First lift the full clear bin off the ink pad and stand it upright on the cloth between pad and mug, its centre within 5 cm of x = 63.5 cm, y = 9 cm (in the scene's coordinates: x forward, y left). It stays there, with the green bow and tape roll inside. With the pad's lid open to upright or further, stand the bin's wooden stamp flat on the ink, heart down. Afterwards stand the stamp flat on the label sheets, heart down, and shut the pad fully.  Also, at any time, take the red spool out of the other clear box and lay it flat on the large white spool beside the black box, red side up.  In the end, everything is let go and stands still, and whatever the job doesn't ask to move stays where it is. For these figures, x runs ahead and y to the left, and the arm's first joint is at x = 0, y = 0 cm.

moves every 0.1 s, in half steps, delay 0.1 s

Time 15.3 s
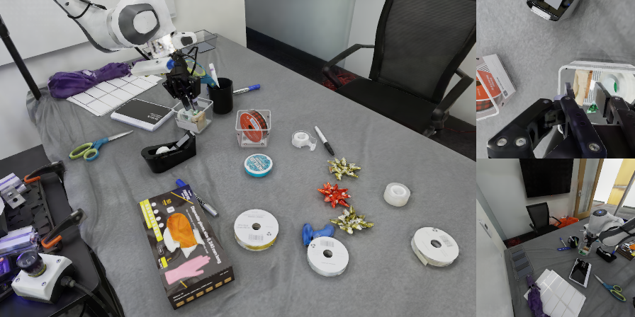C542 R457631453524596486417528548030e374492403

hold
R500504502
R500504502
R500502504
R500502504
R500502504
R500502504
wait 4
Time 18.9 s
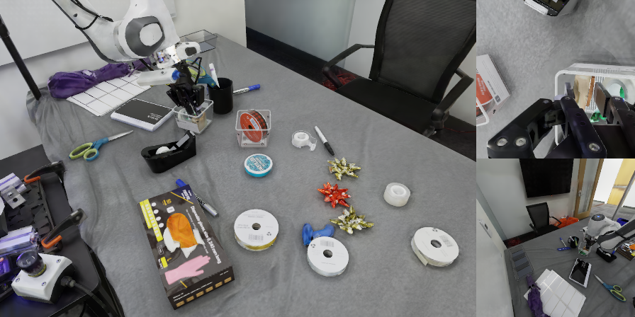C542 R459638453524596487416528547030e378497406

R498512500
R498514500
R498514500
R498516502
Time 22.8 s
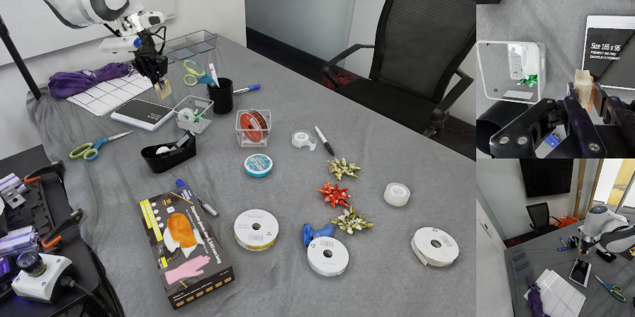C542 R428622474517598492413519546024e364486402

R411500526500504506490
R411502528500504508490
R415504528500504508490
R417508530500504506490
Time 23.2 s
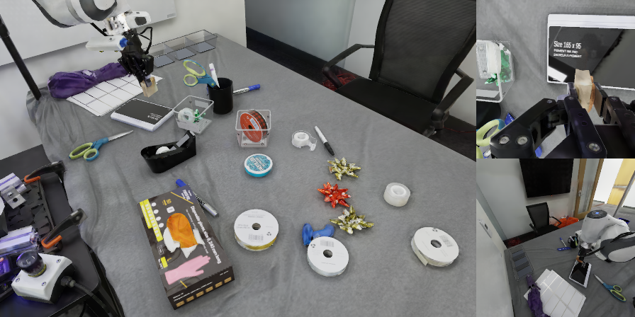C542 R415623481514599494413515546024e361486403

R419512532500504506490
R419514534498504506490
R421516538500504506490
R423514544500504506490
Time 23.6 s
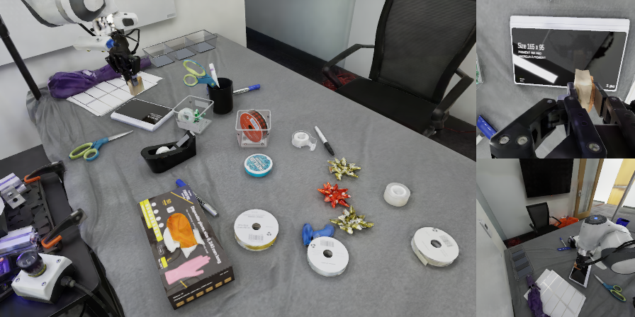C542 R402625487510599496412511547024e359487405

R425514546500504504490
R427516550500504504490
R427516550500504504490
R427518550500502506490
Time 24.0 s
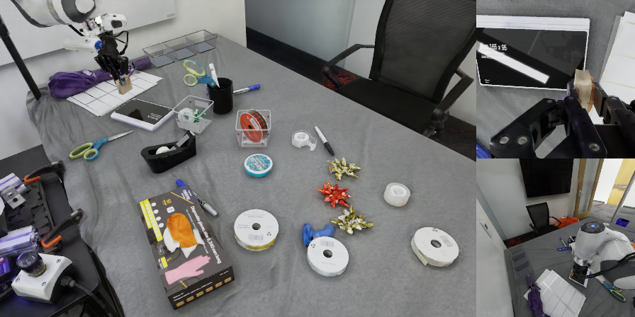C542 R389628494507600497412507547024e356489408

R427518550500502506490
R429518552500504506490
R429518552500504504490
R429516550500504504490
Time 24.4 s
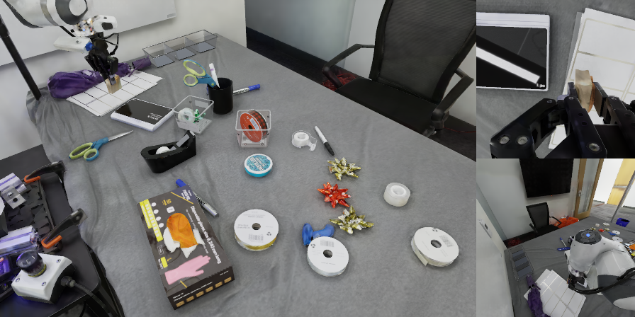C542 R377630501503600499412503547024e354492412

R451512537
R459516531
R467520527498504502490
R469522525
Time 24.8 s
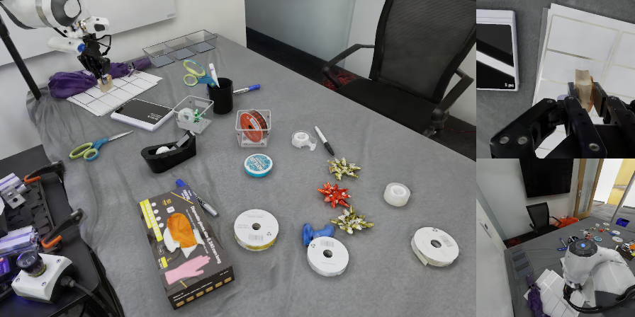C542 R368633507501600500412501547024e352495415

R476518521
R486522516498502500490
R494522510
R500522506
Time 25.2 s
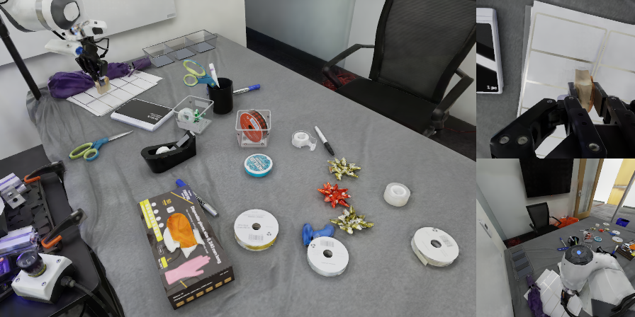C542 R364636510500600500412500547024e352497418

R502522506
R502520506
R500520506
R500520506
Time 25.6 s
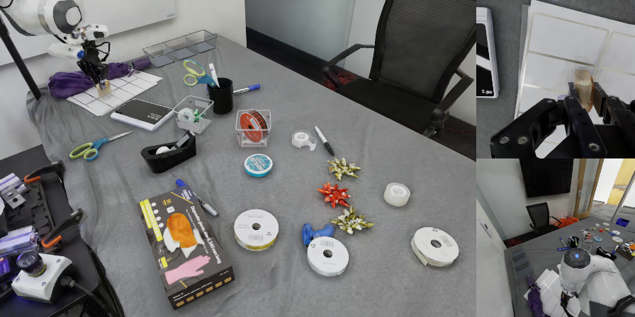C542 R364639510500600500412500547023e352499420

R500514506
R502508506
R502502506
R502500506
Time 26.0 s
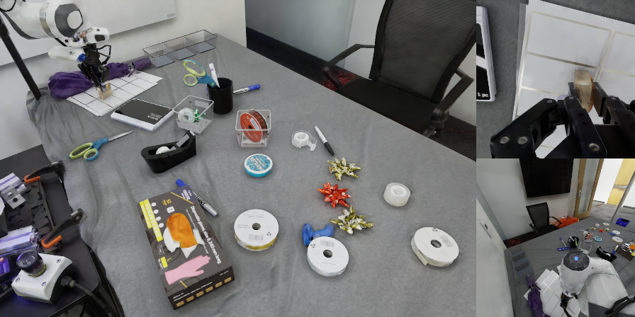C542 R363642510500600500412500547023e352501421

R502500504
hold
hold
hold
hold
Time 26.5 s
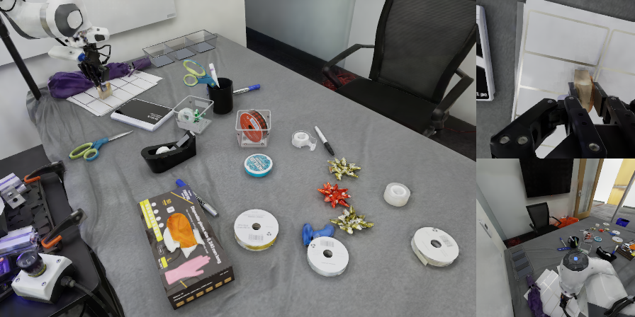C542 R363642510500600500412500548023e352501421

R504500498
R504500498
R504500498
hold
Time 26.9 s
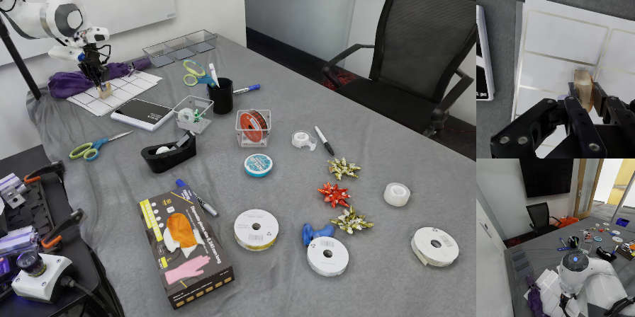C542 R363642511500600500412500548023e352501421

hold
hold
R502500498500500500519
R500500498500500500519
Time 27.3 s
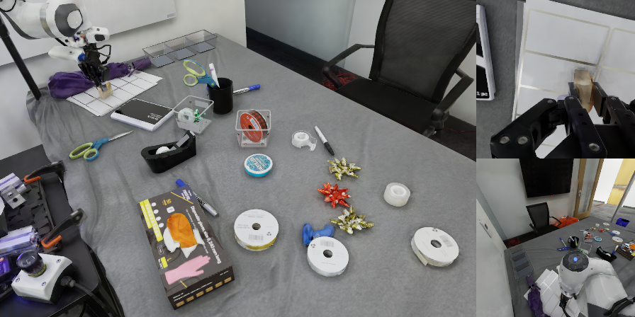C542 R363642511500600500412500548023e351501421

R500500498500500500519
R500500498500500500511
hold
hold
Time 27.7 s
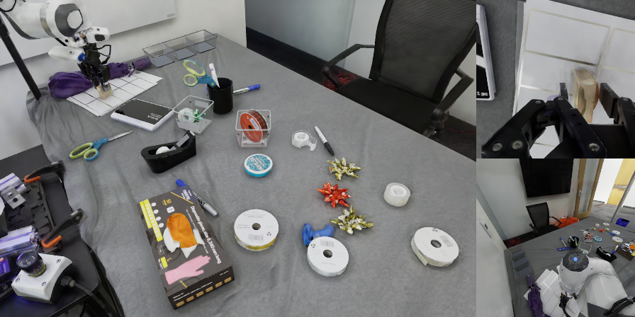C542 R364642511500600500412500548042e351501421

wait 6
R500476498
R500452498
R514442492498488504520
R526434485498476508520
R541450477496462514517
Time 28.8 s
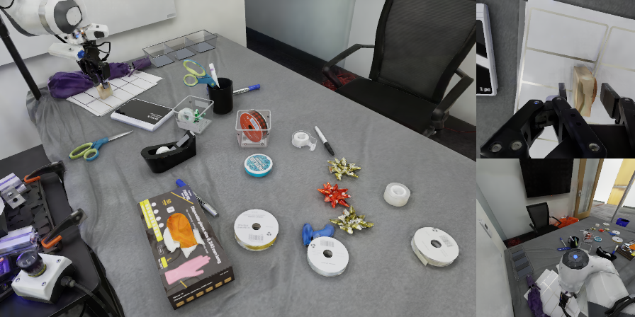C542 R364638511500600500411500546050e352500420

R551466471496454520508
R553482469494448522500
R551490473493446524500
R544494479495446526500
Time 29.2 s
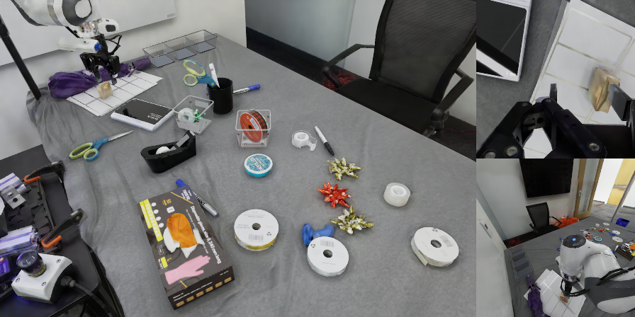C542 R373634506495600496404496527062e359498416

R540496485495446528500
R538502491497446528500
R538506493497446528500
R538508495497446528500
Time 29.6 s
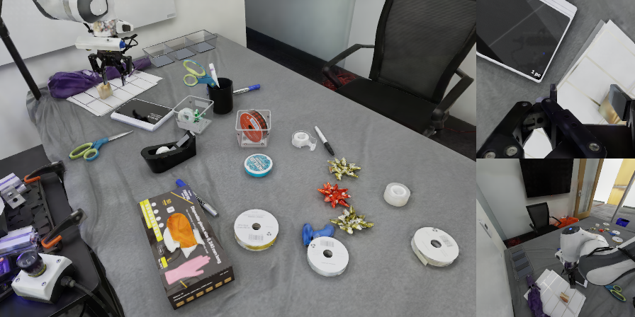C542 R382634501488599489401488501062e366499415

R540510495497446528500
R542510497497446528500
R546512497497446528500
R550514497497446526500
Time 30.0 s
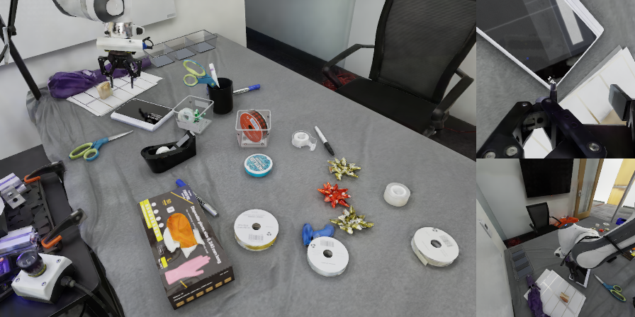C542 R389635497480596481406476477062e373503415

R552516497497446526500
R554518497497444524500
R554518497499444524500
R554520497499444526500
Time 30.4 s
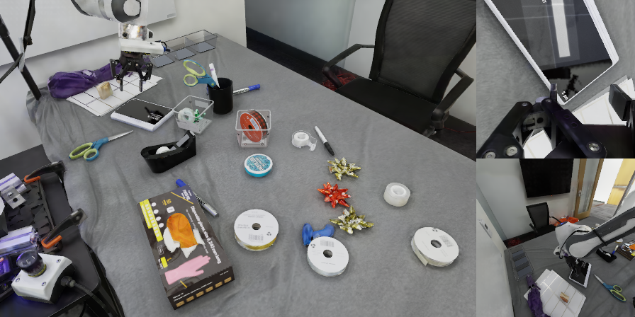C542 R398637494477593472417466455062e379510417

R552520497499446526500
R538514505500460520500
R534514507502464518500
R528512507502466518500
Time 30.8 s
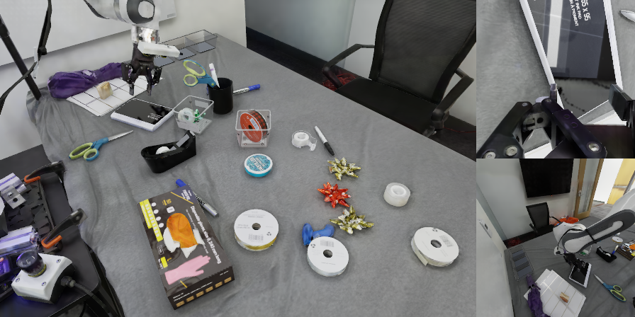C542 R405640491476590464433458439062e383518419

R528510507502468518500
R522508506502474516500
R520508508502476514500
R518506508502478512500
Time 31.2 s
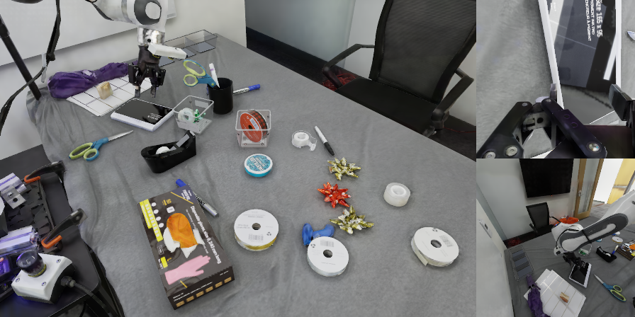C542 R409641489476588459444453432062e384523420

R516506508502478512500
R516506508502480512500
R516506508502480512500
R512504508504484512500
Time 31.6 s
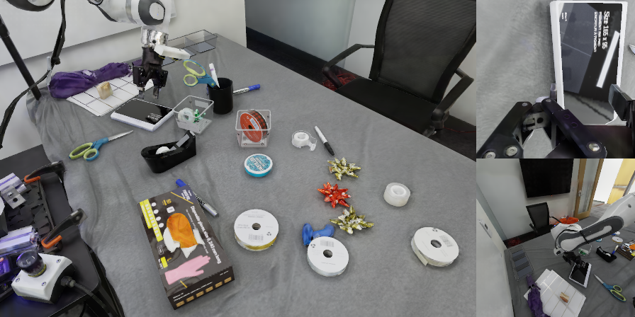C542 R412642488477587456451451428062e385527421

R506502510504488510500
R502500512504490508500
R500498512504492508500
R498498512504494508500
